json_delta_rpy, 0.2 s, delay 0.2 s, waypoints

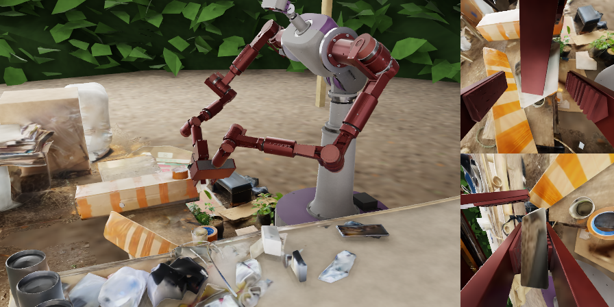R 528 39 308, 12 74 -66, 0 -67 -74, 19. L 526 50 313, 13 -67 -73, -99 -7 -10, 70. Camera 997 1680 1058, -32 -88 -34, -94 34 0

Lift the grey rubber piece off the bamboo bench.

{"right": {"position": {"x": -1.3, "y": -3.8, "z": -6.1}, "rotation": {"roll": -1.5, "pitch": -0.9, "yaw": 1.0}, "grip": 0.14}, "left": {"position": {"x": -1.4, "y": 46.7, "z": 39.5}, "rotation": {"roll": 0.7, "pitch": 0.3, "yaw": -0.4}}}
